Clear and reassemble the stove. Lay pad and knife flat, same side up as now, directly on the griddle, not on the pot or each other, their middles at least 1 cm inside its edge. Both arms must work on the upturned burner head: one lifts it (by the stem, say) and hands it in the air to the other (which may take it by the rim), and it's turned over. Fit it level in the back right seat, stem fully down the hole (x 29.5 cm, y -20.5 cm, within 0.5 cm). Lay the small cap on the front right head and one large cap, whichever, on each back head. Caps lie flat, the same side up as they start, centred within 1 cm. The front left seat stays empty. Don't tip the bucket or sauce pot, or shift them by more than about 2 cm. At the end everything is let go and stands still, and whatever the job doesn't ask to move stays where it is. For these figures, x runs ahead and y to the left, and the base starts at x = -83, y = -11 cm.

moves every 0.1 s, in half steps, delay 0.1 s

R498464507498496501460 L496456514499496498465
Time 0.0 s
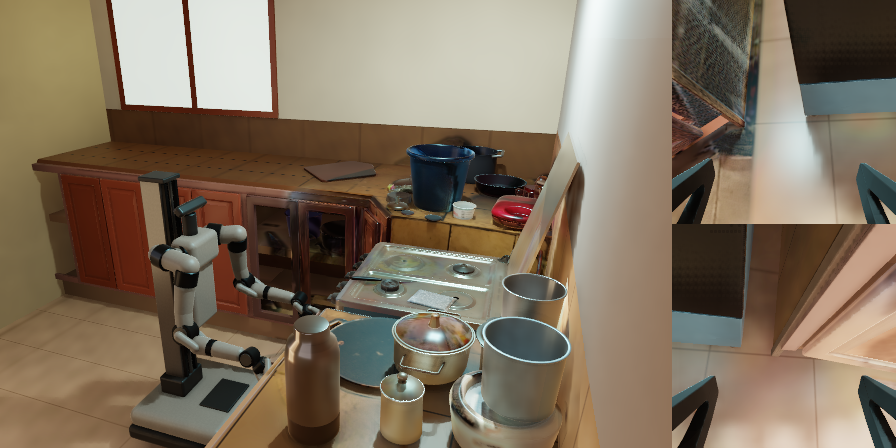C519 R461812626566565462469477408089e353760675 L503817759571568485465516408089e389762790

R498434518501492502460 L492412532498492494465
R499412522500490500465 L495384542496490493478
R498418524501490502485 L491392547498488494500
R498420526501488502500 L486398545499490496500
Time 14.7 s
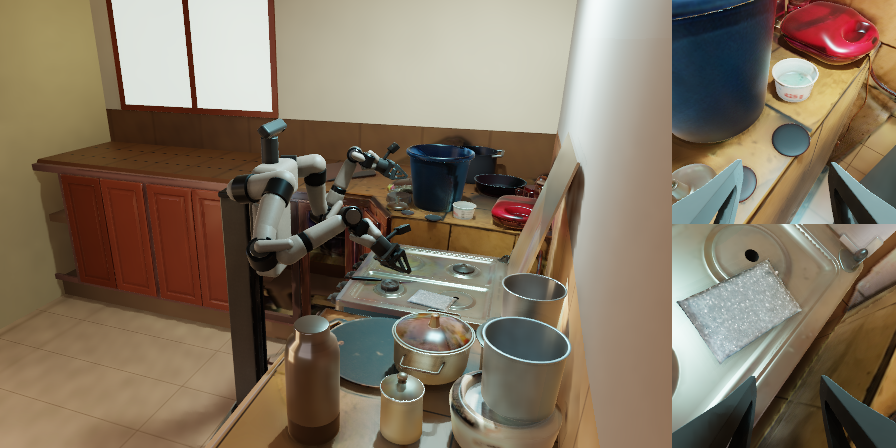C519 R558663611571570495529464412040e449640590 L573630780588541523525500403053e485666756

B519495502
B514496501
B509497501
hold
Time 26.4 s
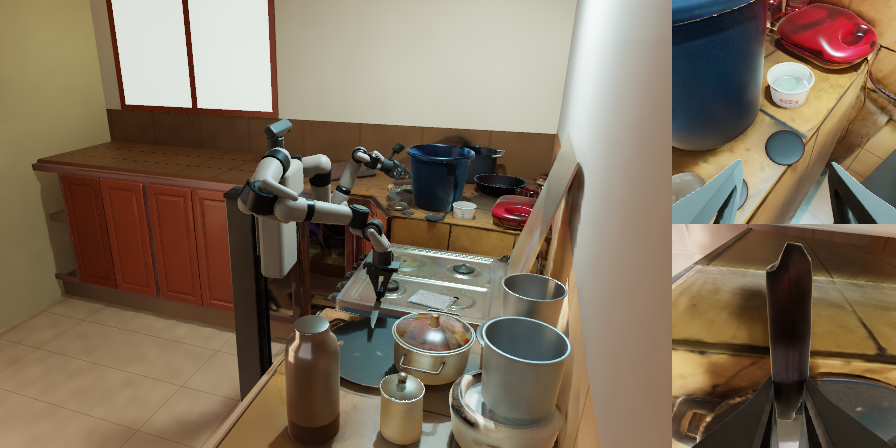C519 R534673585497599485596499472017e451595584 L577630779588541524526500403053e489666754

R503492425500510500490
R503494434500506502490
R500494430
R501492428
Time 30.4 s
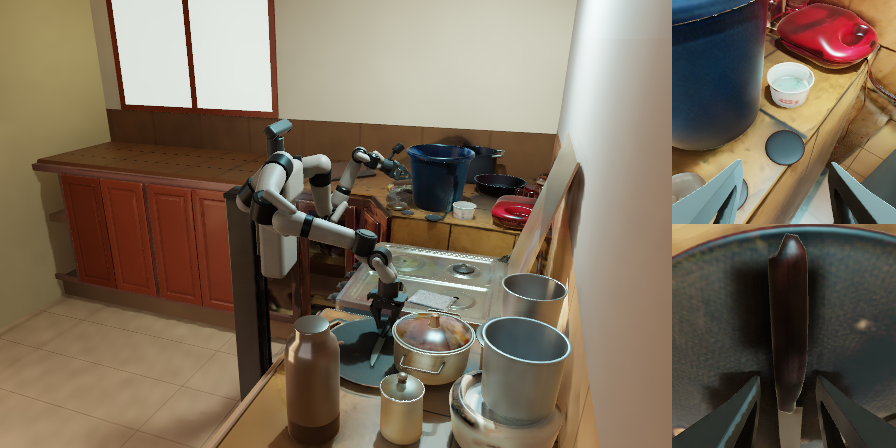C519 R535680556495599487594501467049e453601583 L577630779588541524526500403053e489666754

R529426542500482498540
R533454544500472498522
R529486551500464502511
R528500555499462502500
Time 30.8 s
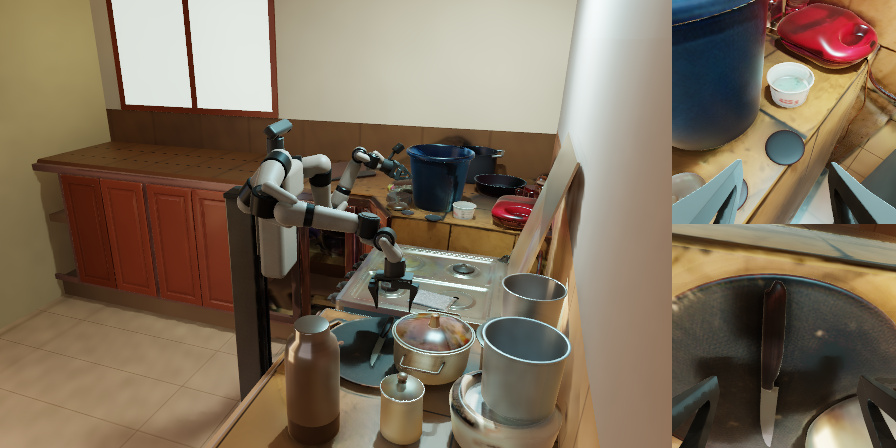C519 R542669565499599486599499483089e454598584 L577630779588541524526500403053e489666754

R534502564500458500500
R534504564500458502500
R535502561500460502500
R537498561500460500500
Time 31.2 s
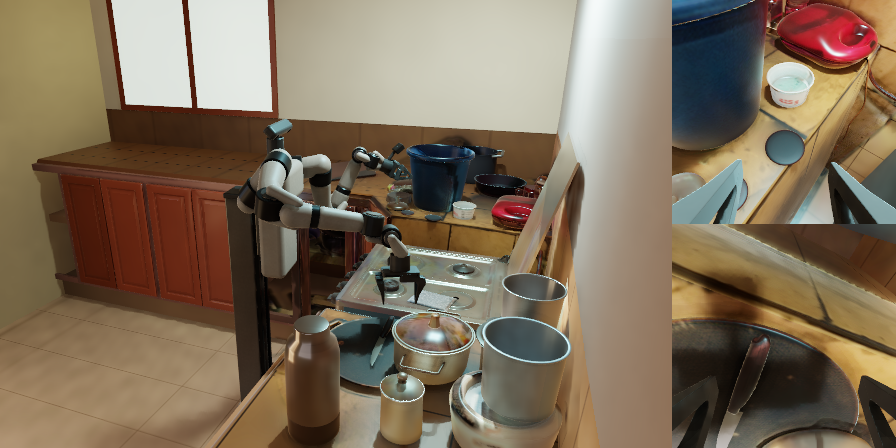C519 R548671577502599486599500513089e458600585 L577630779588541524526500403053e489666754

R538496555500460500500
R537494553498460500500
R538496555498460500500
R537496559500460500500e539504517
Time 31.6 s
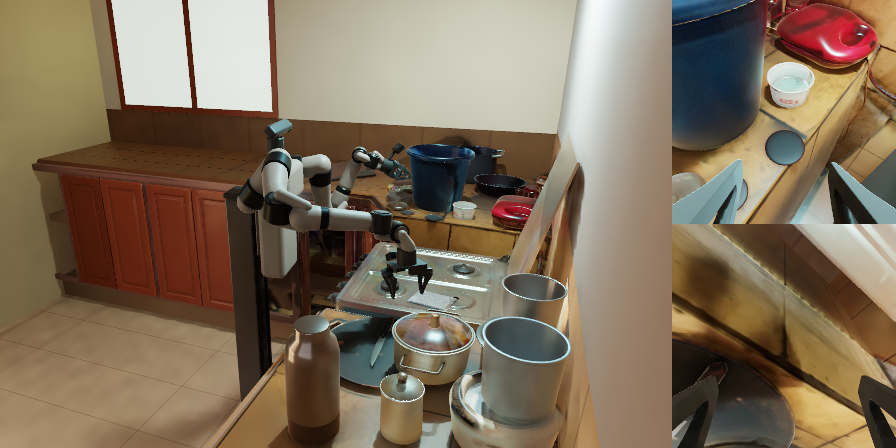C519 R556671589506599487591500541089e464603587 L577630779588541524526500403053e489666754

R538496557500462500500e542502519
R540494556500460498500
R542496562500460498500
R540496562502460500500
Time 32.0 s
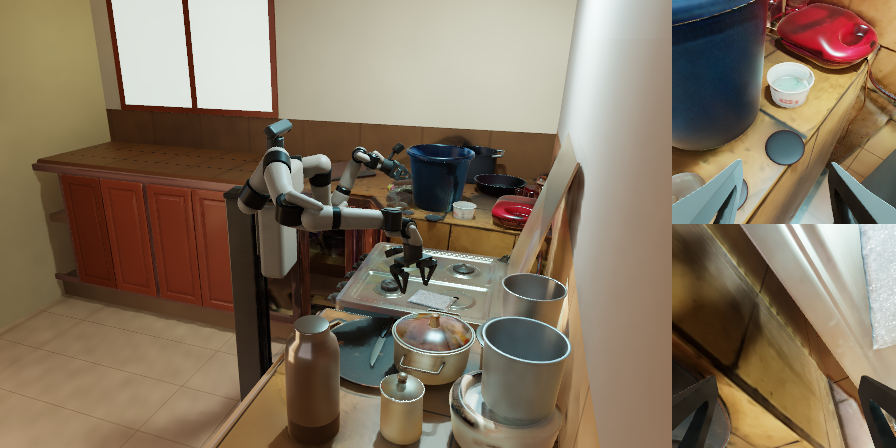C519 R562671600508599489577501564089e472606590 L577630779588541524526500403053e489666754

R542494562500460500500
R542494562500462498500
R540500564500476498500
R540502564500488500500e546498538
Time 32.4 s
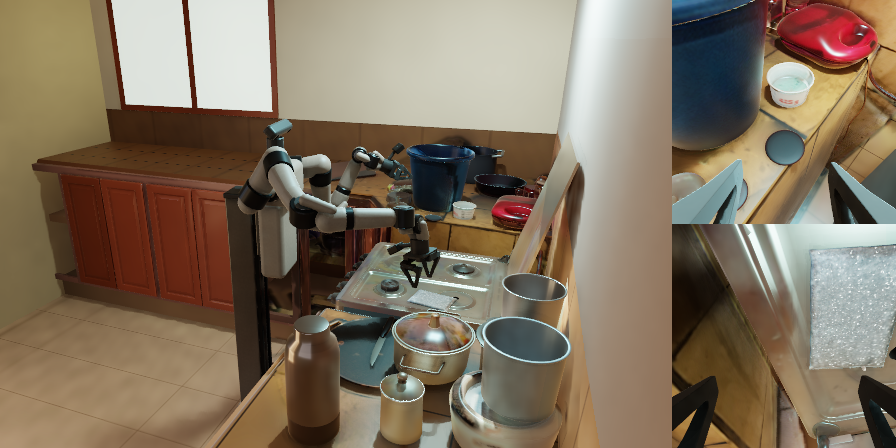C519 R570671612511599492559499581089e481608596 L577630779588541524526500403053e489666754

R536502557500494500500e542492539
R525496535
R516510523
R511528510
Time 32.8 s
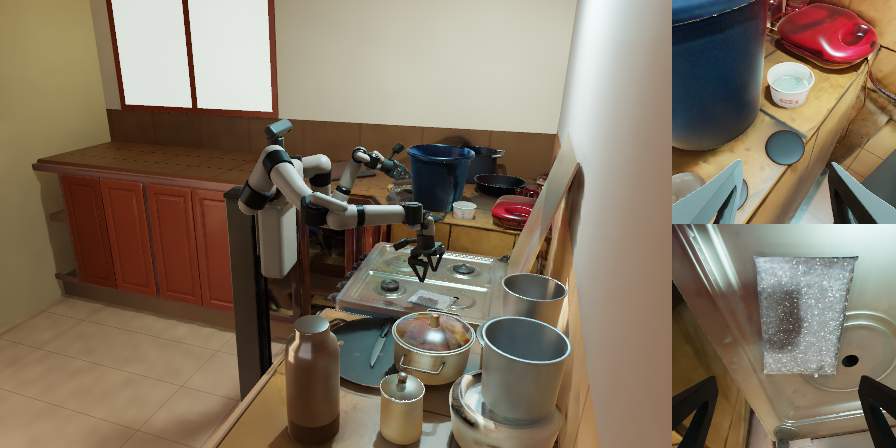C519 R575671620512599493556499583089e487609601 L577630779588541524526500403053e489666754

R509534510
R506530515
R505524513
R504520509
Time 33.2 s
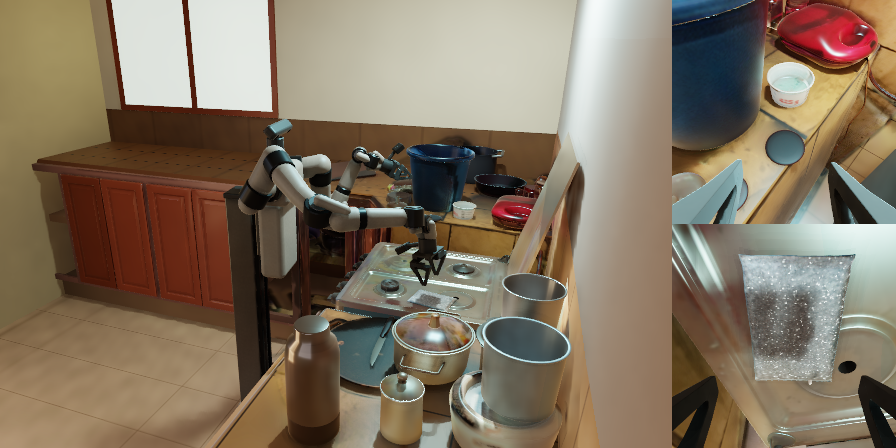C519 R577676621512599492556500583089e488611603 L577630779588541524526500403053e489666754

R502518508
R501518506
R503518505
R504518507e509500510
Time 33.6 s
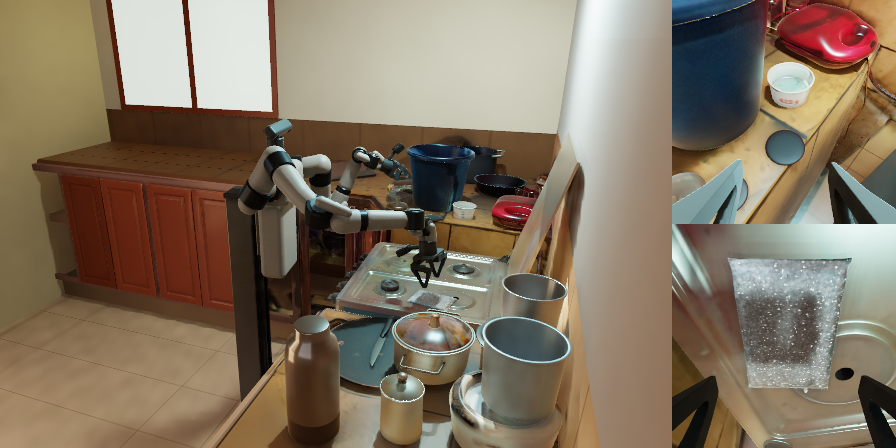C519 R577679622512599492556500583089e489612604 L577630779588541524526500403053e489666754

R501512506
R499506502
R504496501
R504496501
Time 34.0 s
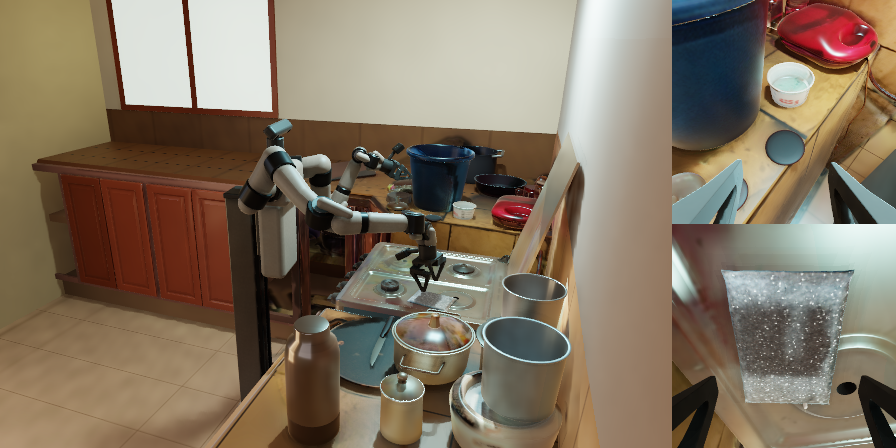C519 R577681623511599493556500583089e490613605 L577630779588541524526500403053e489666754

R502496500
R502496500
R502496500
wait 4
R500518492512500491500
R500538484526500481500
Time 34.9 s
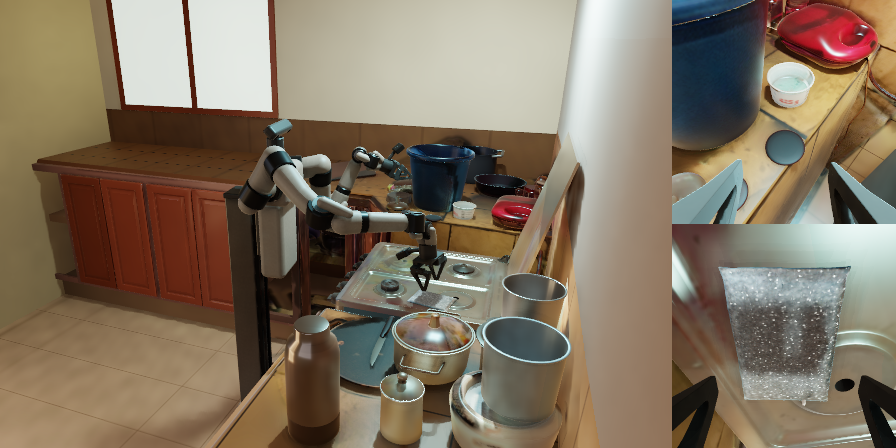C519 R579680625515599496556495583089e488614603 L577630779588541524526500403053e489666754

R493554469530502480500
R483566461527502485500
R487542478519500492500
R493522496508500498500
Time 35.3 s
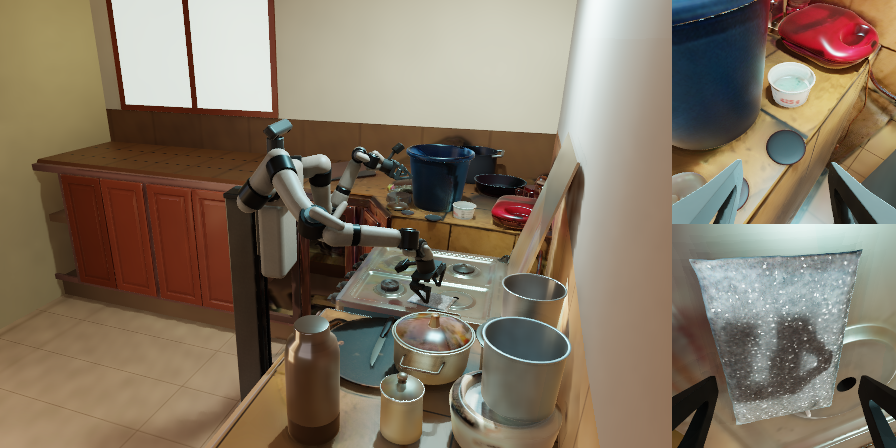C519 R578690619527595514555473579089e484619600 L577630779588541524526500403053e489666754

R496514501
R504506509
R508504517
R511504520498498500500
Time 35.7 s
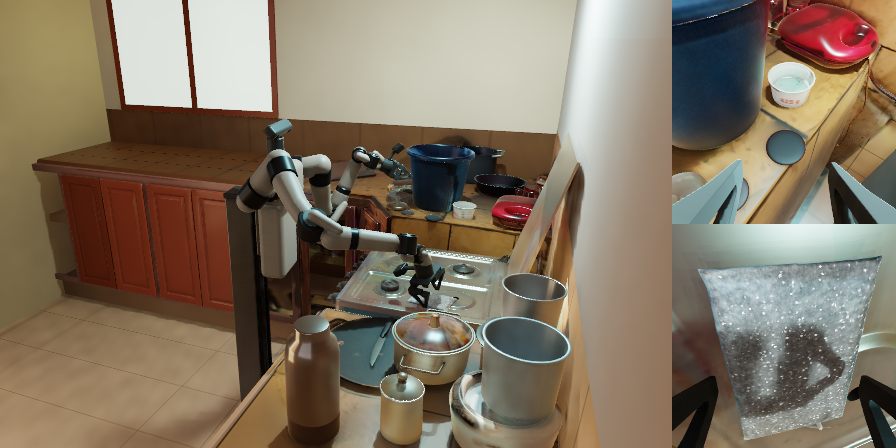C519 R579691620527595515554472579089e484620600 L577630779588541524526500403053e489666754

R512504518495500503500
R507510513488500509500
R507510511482500512500
R507504511484500510500
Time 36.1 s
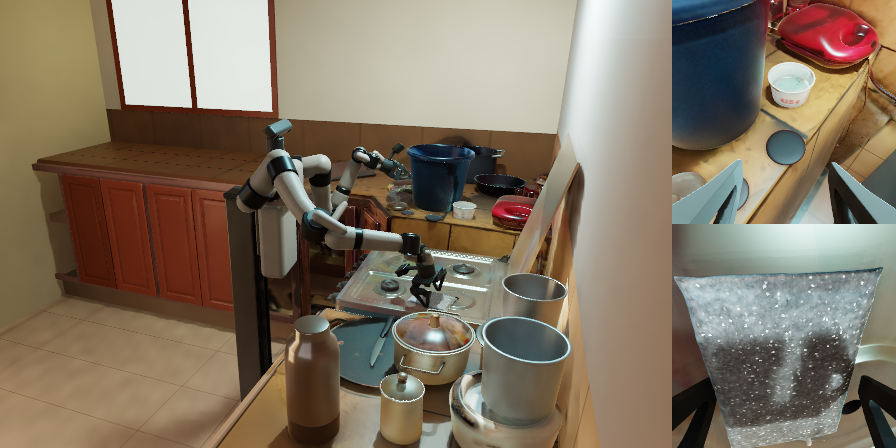C519 R580693622523597508556480581089e488621603 L577630779588541524526500403053e489666754

R505506513486498511500
R502512510484498512500
R500510508488498509500
R502504510493498506500
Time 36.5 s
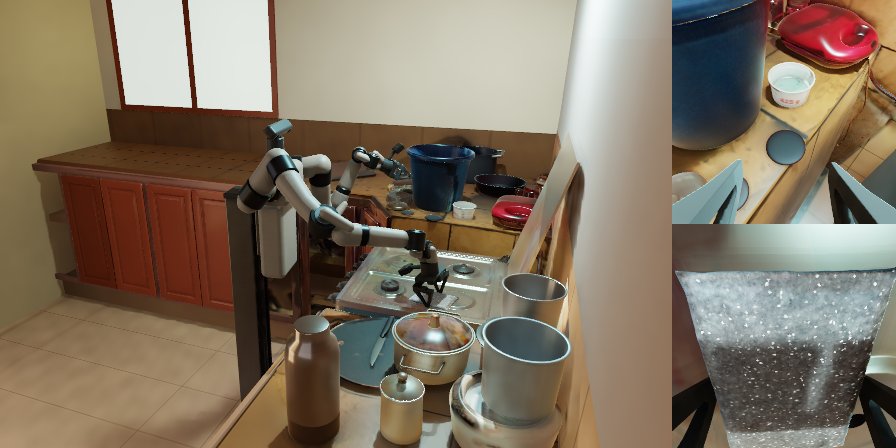C519 R581694625517599500556490582089e492620608 L577630779588541524526500403053e489666754

R499506502493500506500
R496506501495500503500
R497502503
R496502499
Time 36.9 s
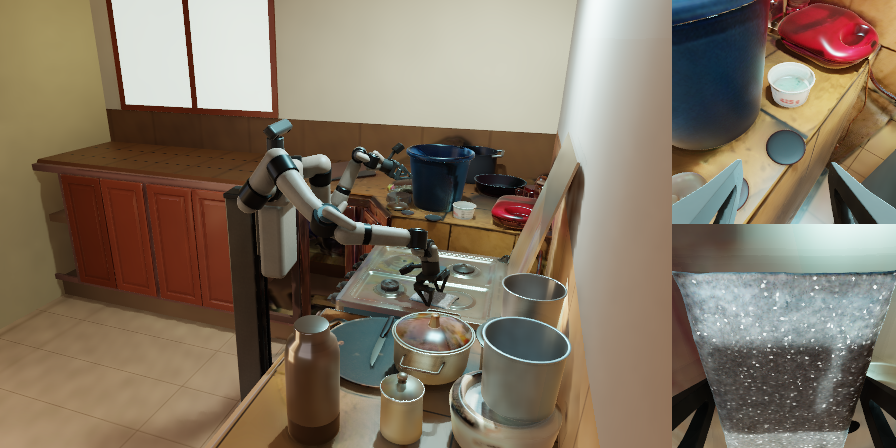C519 R582695625516599498557493582089e493620610 L577630779588541524526500403053e489666754

R496502499
R496502499
R496502499
hold
hold
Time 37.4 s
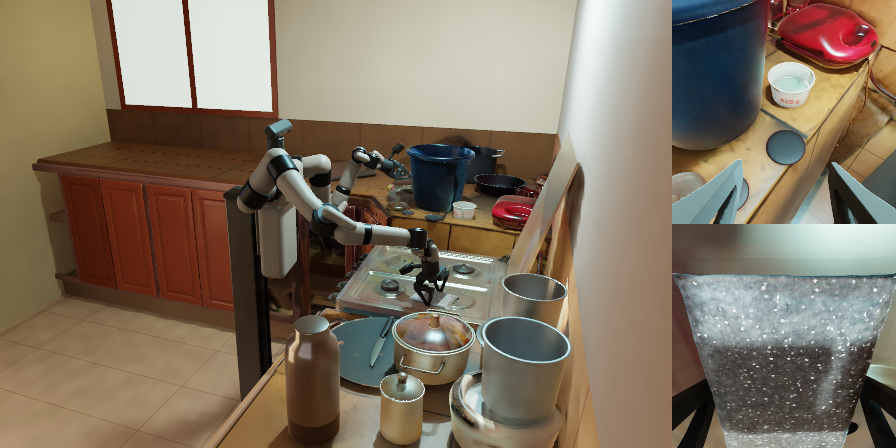C519 R582695625515599497557494582089e493620610 L577630779588541524526500403053e489666754

hold
R500500500500500502460
R500500500500500500460
R500500498500500500460
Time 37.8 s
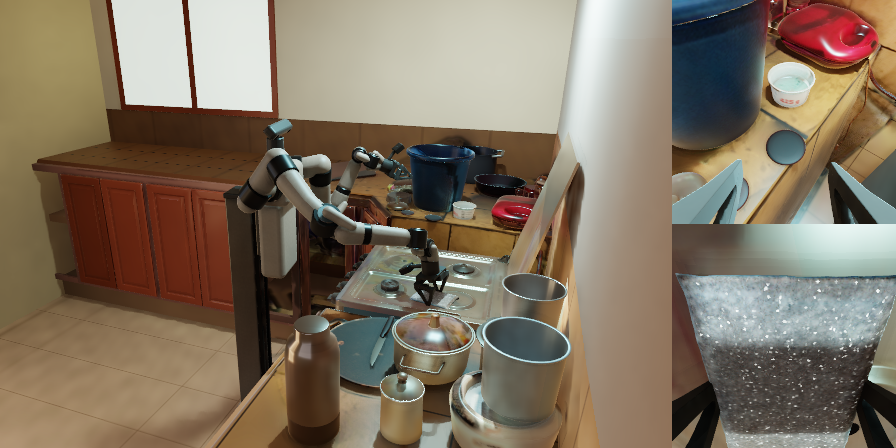C519 R581695625515599497557494582082e493620610 L577630779588541524526500403053e489666754

R500498498500500500460
R502498500500500500460
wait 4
R497470495 L494508510500502500500
R492440492 L489516521
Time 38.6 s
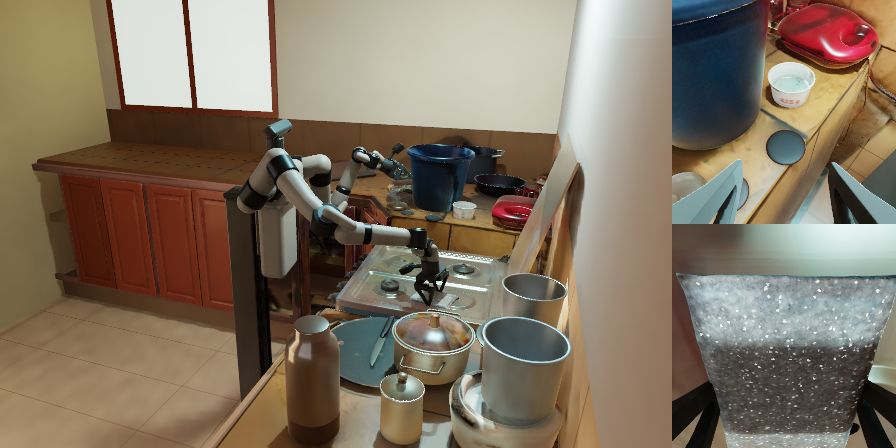C519 R581695625514599497557494582082e493619609 L576630780588541524526501404053e487666755

R493418489 L486526526500504500500
R501434487 L492520516
R491444481498504500490 L486522520500504502500e471506509
R481440480500508500490 L483524525500506500500e462506513
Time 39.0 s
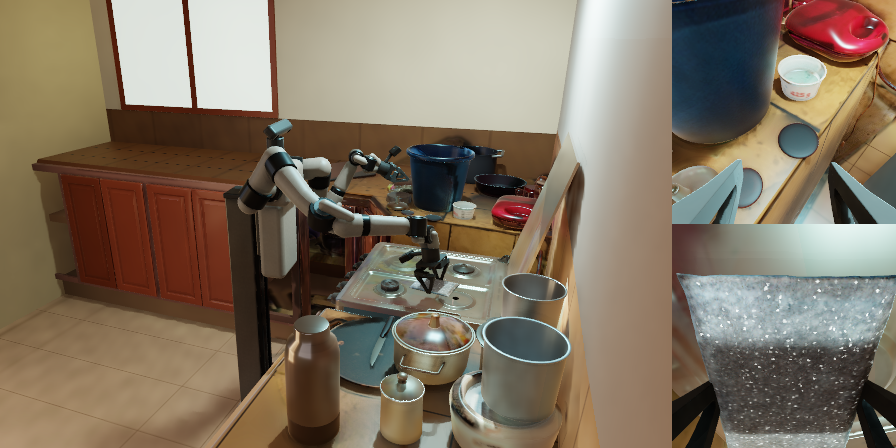C519 R580682623515599497557494582082e490613605 L574635784588542521523500403053e481667758

R480446478498508500490 L483524531
R477454462498520499490 L484530528500504502500
R463472455498530500490 L481532533499508502500
R447488443499536502490 L473542543499506502500
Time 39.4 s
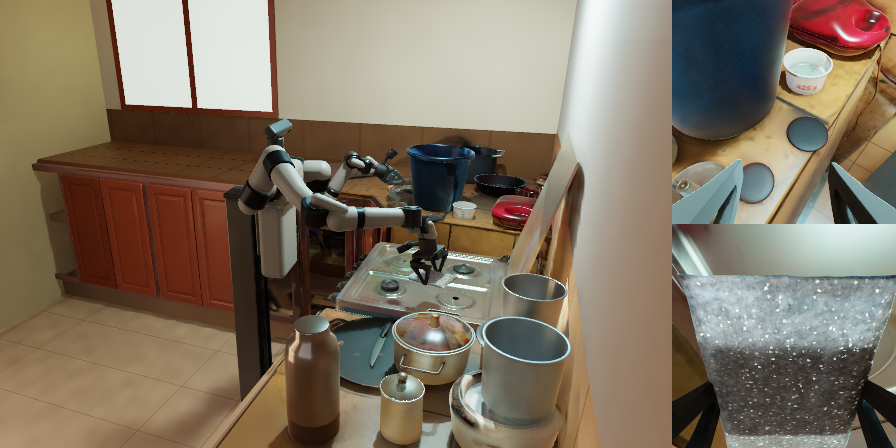C519 R575673618515599495567494574082e484608599 L570640792589541520522500402053e472668761

R447494432499540502490 L476542539500506502500
R465494457499526502490 L487528522e450492524
R464496461499526502490 L485526524500506502500e449488527
R457496459500534502490 L479528534
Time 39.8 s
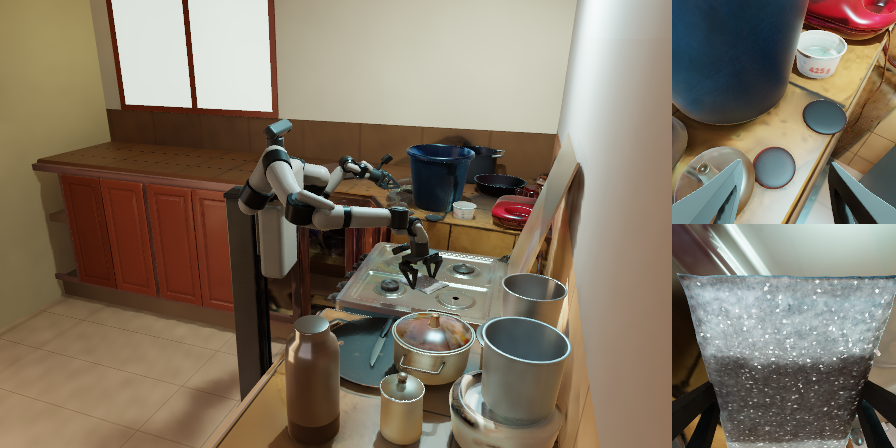C519 R568673608512599491582495557082e475605592 L567645797590541517518500402053e462668765

R465496467500522502490 L482526527
R465496455499526502490 L483530525499504502500
R456496455500534502490 L483528533500506500500
R466496469500524502490 L481526533
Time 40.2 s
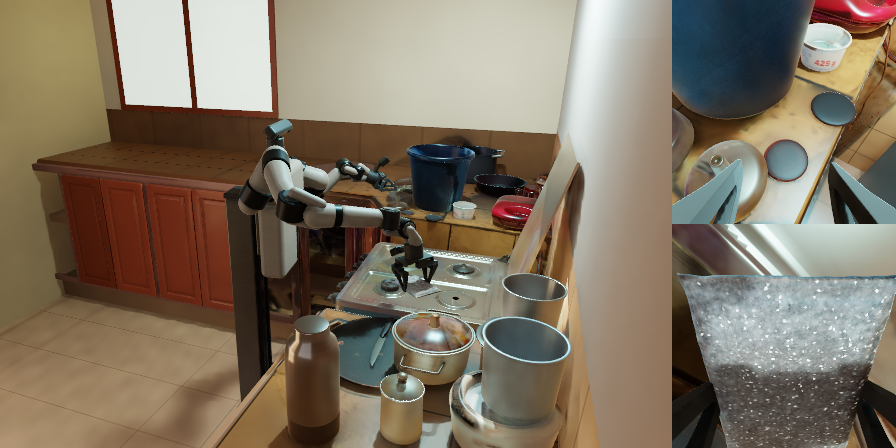C519 R560673601508599489592496539082e469602589 L564651803590541514515500401053e455667768

R466496459498526500490 L482530527500504502500e462486513
R459496456500534500490 L481526531502506500500e457482516
R466496469500524502490 L484526526
R466494461500526500490 L483530525499504502500
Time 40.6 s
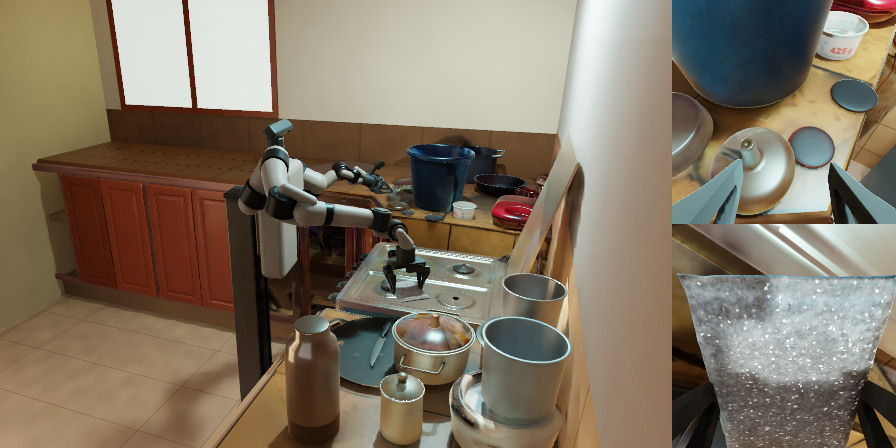C519 R553673592505599487598498521082e463599587 L559657810589543514515500401053e447665769

R459494456500534500490 L483526531500508500500
R466498469500524500490 L484522528
R468496462500524500490 L481528531
R461496458502532500490 L482526529500506500500
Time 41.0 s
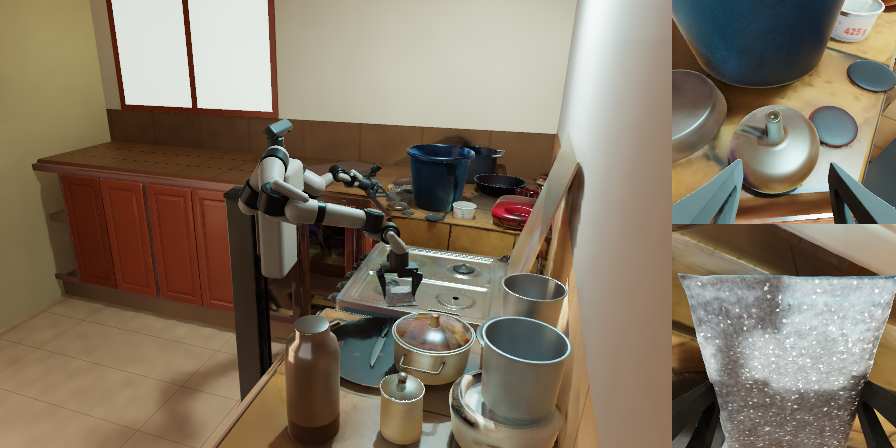C519 R547673585502599486600499503082e458596586 L557661814590542510511500401053e443663770

R468498469500524500490 L485522524
R466496461498526500490 L489514513e503510487
R460496460500532500490 Le513514485
R468496471502522500490 L503494495
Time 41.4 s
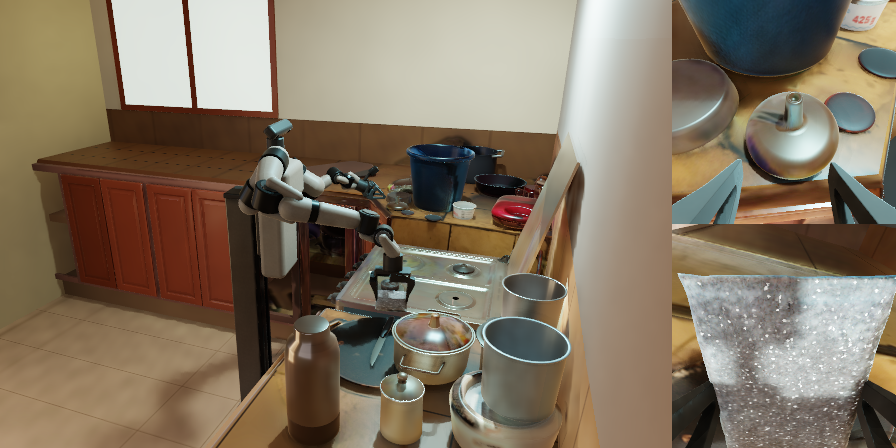C519 R540673578498599486598499483082e454594585 L555664819590542509510500401053e442664769

R464496461500518500490
R459498456500518500490
R456498455500518500490
R454500451500512500490
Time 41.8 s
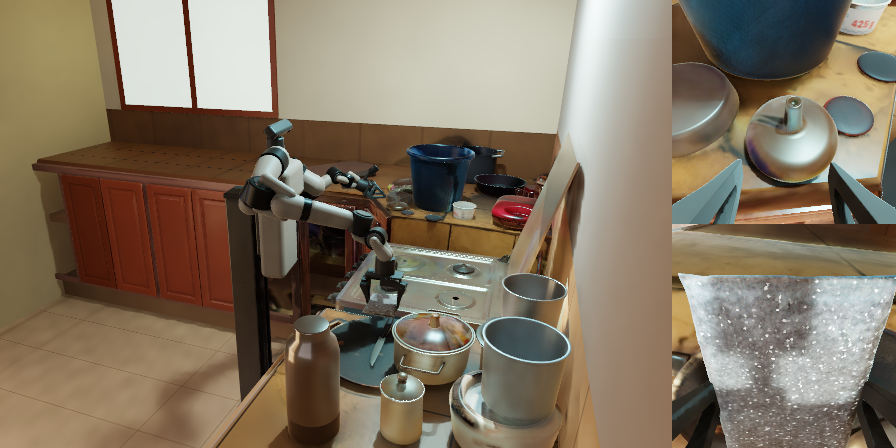C519 R532672569496599486596499471082e449591585 L555664819590542509510500401053e443665769

R451502450500506500490
R445502443500506500490 Le510508489
R460504462 Le512510489
R463504464 L502496500
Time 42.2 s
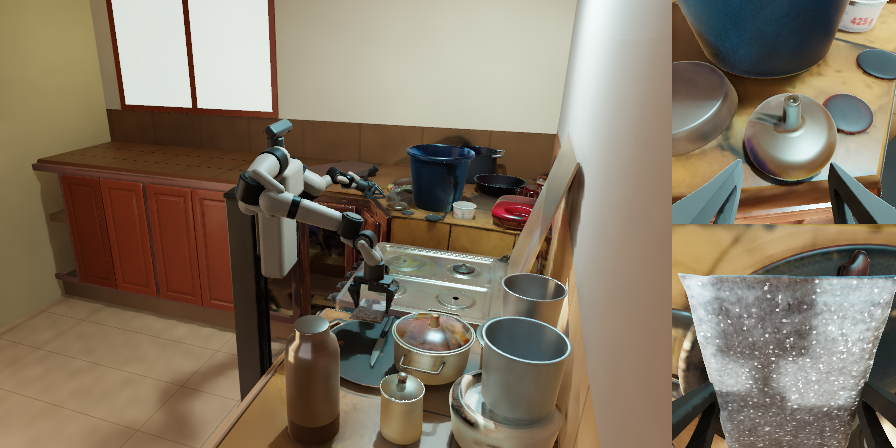C519 R524671559496599485594499467081e443588585 L555664818590542509510500400053e443665768

R458506461
R449508450
R456506455
R472520476
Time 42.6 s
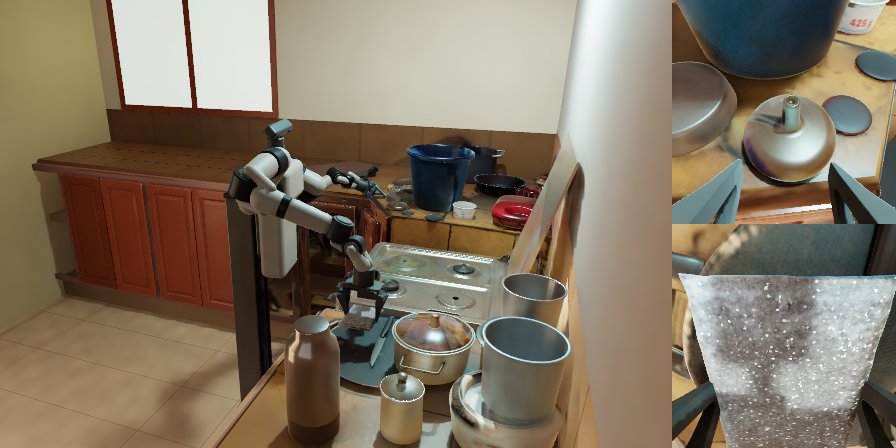C519 R517672551496599485594499467081e440587585 L555664818590542509510500401053e444666767

R483532490
R484536494
R486530493
R491522496 Le506506492
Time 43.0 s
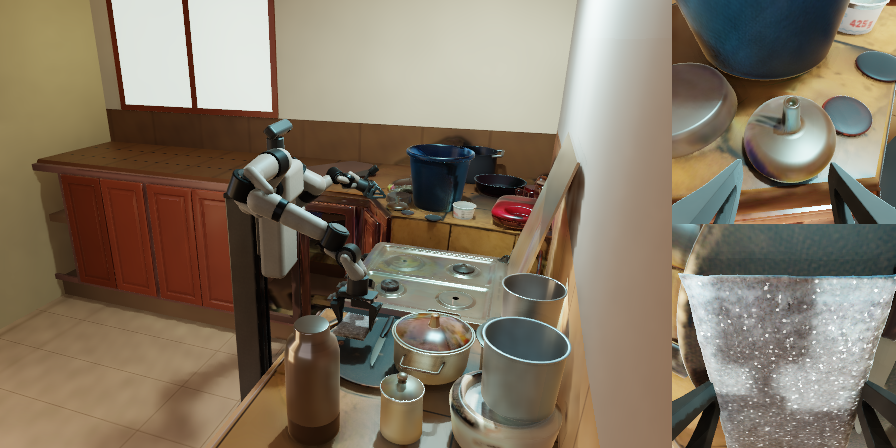C519 R514677549496599486594499467081e439587585 L555664818590542509510500400053e444666767

R493518497 Le508506492
R493518497
R493518497
R494518499
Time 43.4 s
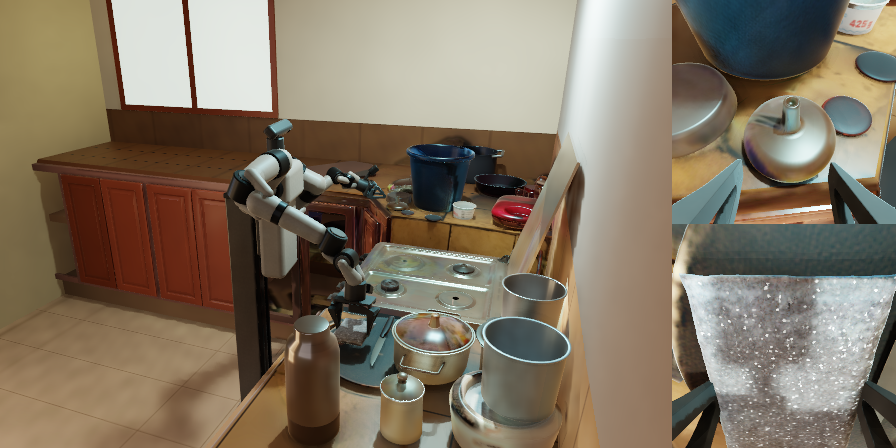C519 R513679547496599486594499467081e440588585 L555664818590542509510500400053e445667766

R494518499
R496512501
R499508504
R501504506
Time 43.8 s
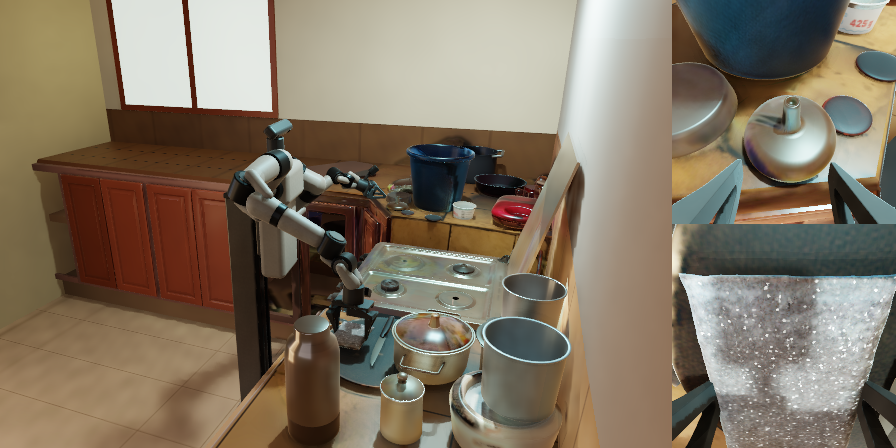C519 R512681546496599486594499466081e440589585 L555664818590542509510500400053e445667766

R501504506
R501504506
R501504506
R501504506
R501502506
hold
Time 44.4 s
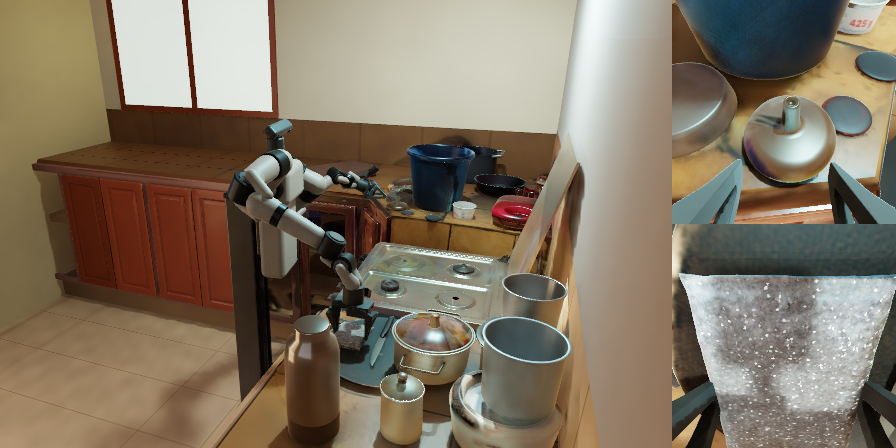C519 R512682546496599486594499467081e440589585 L555664818590542509510500400053e445667766

hold
hold
R500500500500500500514 L529508501
R500500502500500500510 L558516503
R500500502500500500509 L555510508
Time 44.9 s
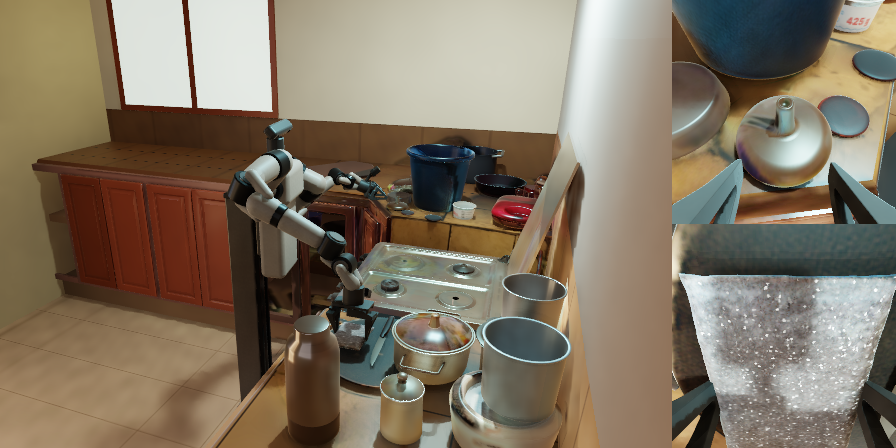C519 R512682547496599486594499467087e440589585 L560668817590544506508498400053e448667767

R500476500 L551500515505498497500
R500458498 L552504512
R498452499 L551510508
R498456490 L534498513
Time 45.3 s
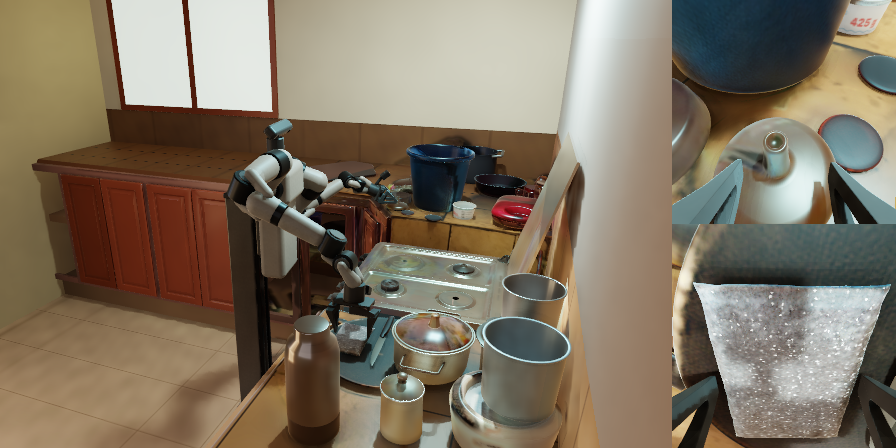C519 R512678548496599487595500468089e439588585 L570670817590543506508499400053e455666769

R496462493 L515494513
R497464497 L502496510
R499462494 L500496508
R498466492 L500496508
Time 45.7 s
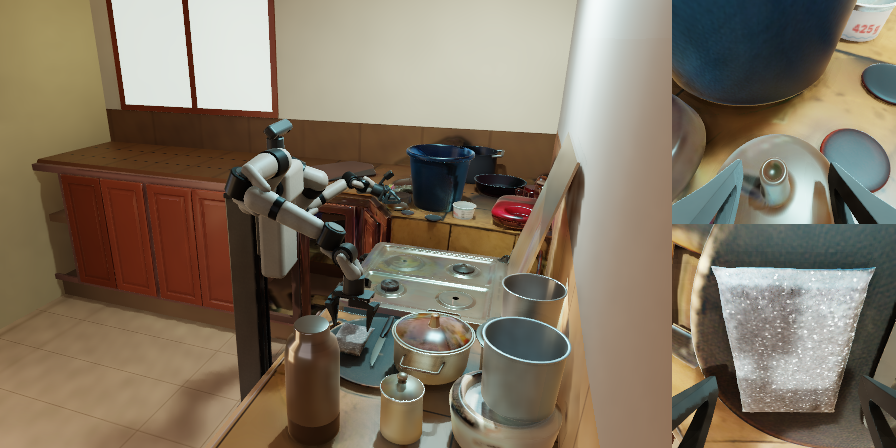C519 R512674548495599486595500468089e438585586 L572669817590543507508499400053e457665770

R499470494 L500496508
R499472496 L500496508
R501472496 L499498506
R499472496 L499498504
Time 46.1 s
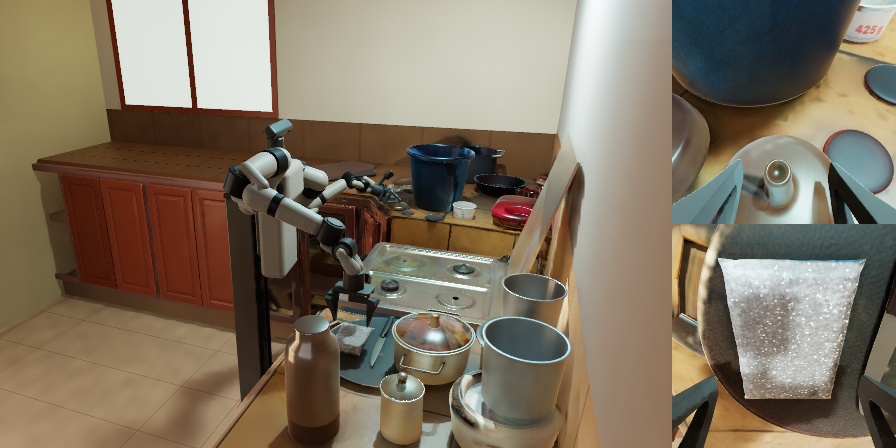C519 R512671548495599486595500468089e437584586 L572669818590542508509500400053e457665770

R499476496
R499482494 L500498502500498502460
R499486494 L500498502500498500460
R499488494 L500498500500500500460
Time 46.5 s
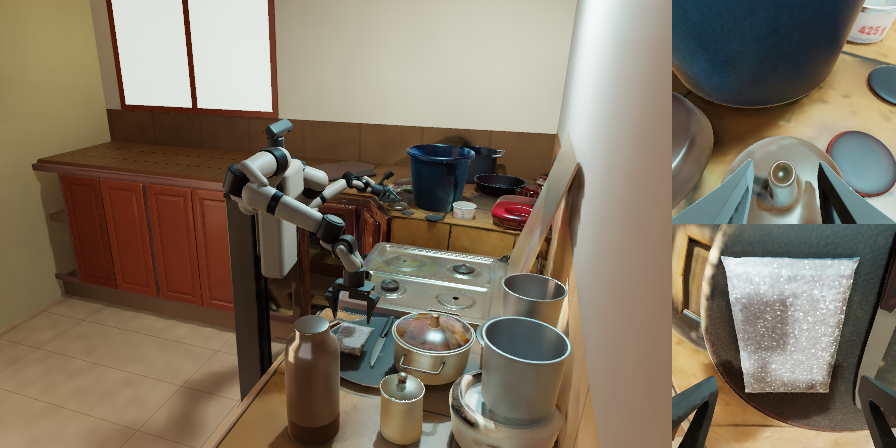C519 R512669548496599486595500468089e436584586 L572669819590542509510500400019e457665770

R499488494 L500500498498500500481
R499488494 L500502498498500500487
R499490496 L500500498500500500487
R497494497 L500498500500500500487
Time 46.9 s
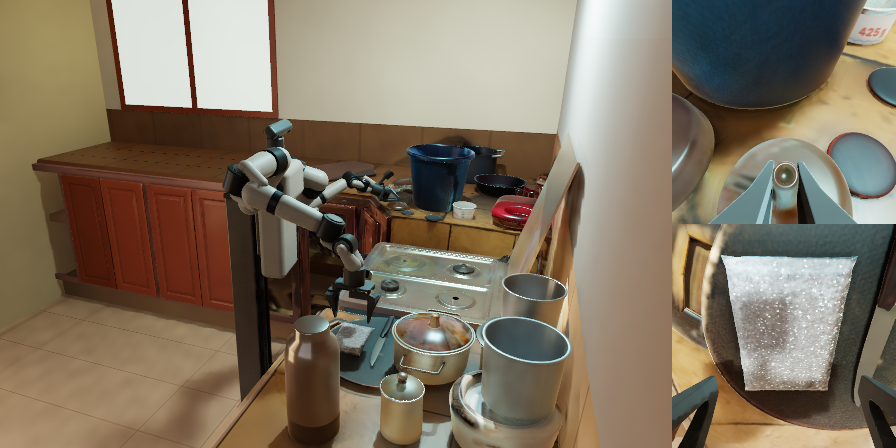C519 R512668548496599486595500468089e436583586 L572669819590542509510501400014e457665770

R498496499
hold
hold
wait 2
R510486514504498499461 L490470494
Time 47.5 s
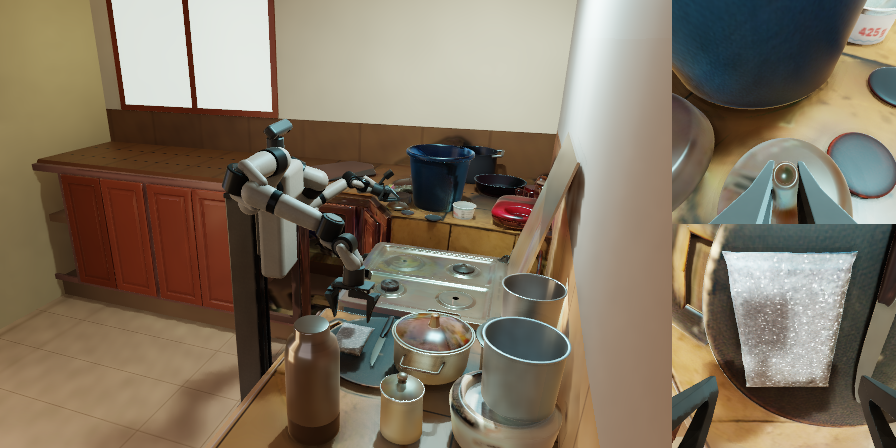C519 R512668547496599486595500467089e436583587 L572669819590542509510501400014e457665770

R519474530507496496461 L483444488502502500490
R525466537507494494474 L481430482
R529466546509492494494 L493452454512512491490
R530466550511492493500 L500472432519518485490
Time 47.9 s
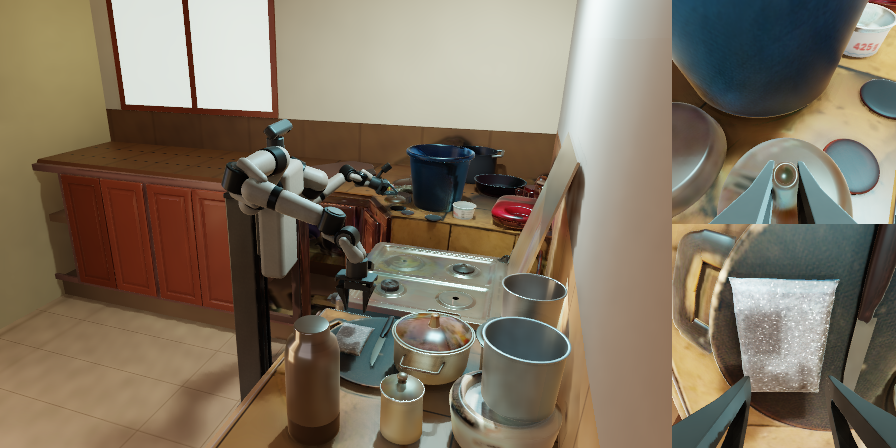C519 R516663554498600492595499470048e435582587 L569658816591540510509504401014e456665770

R525476535507494494500 L500492447512514489490
R525482537507496494500 L497504453514510490490
R530488548509494496500 L502498440521514485490
R527488545507494496500 L505498441518514488490
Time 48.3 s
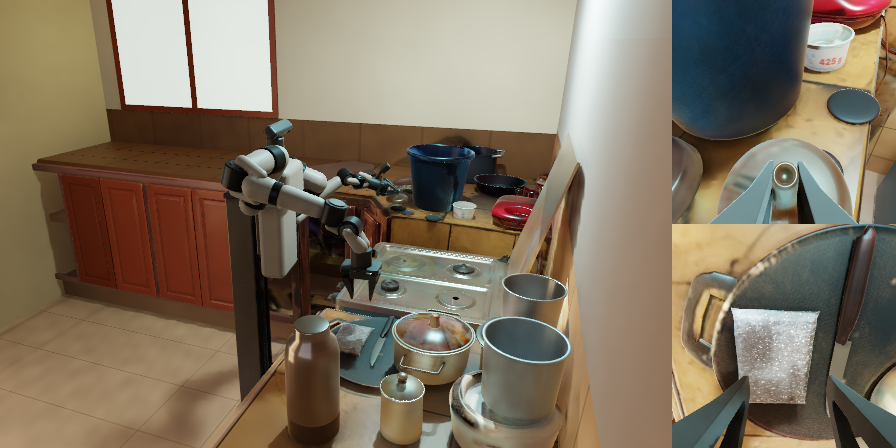C519 R520658561502600497596497473049e435581587 L570656803595530503498516401014e450667767

R532488548507494494500 L501500451518510488490
R533488554509494494500 L503492442523514482490
R531490546507494496500 L503496442517514486490
R534488547507494494500 L500498449518510488490
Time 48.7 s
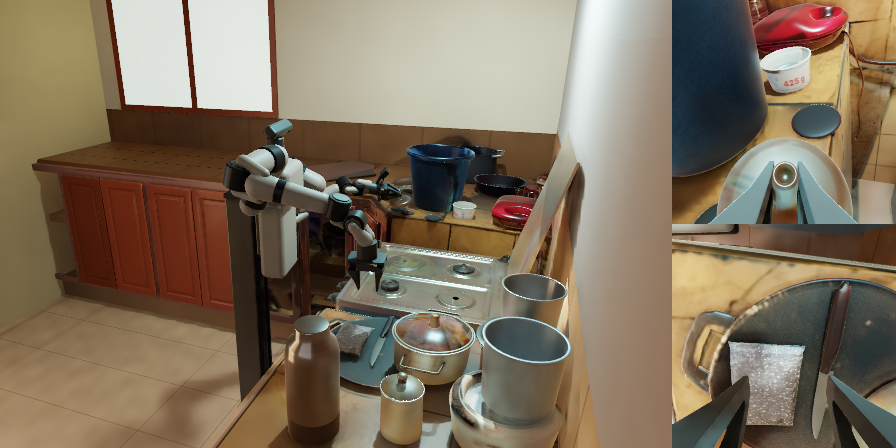C519 R525656570506600503597495477049e436581587 L572656792598521497491527404014e444668765

R535486553509496494500 L502492440523512482490
R532488548509494494500 L503496442518514488490
R534488547509494494500 L501496451518512488490
R535486553509494494500 L504490437523514482490
